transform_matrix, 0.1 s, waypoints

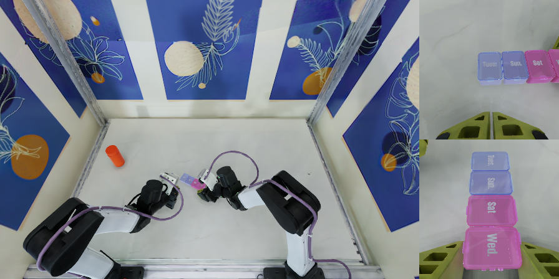R 337 14 16, 39 71 -58, 88 -48 0, 40. L 321 125 47, 72 -39 -57, -47 -88 0, 0. Camera -73 -30 860, 63 1 -78, 0 -100 -1
right matrix: 0.283 0.877 0.387 0.337 0.510 -0.480 0.714 0.014 0.813 -0.005 -0.583 0.016; gripper: 0.040
left matrix: 0.504 -0.472 0.723 0.321 -0.270 -0.882 -0.387 0.125 0.820 0.000 -0.572 0.047; gripper: 0.000

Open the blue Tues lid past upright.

right matrix: 0.283 0.878 0.387 0.337 0.509 -0.479 0.715 0.014 0.813 -0.006 -0.582 0.016; gripper: 0.035
left matrix: 0.477 -0.479 0.737 0.341 -0.269 -0.878 -0.397 0.115 0.837 -0.009 -0.547 0.027
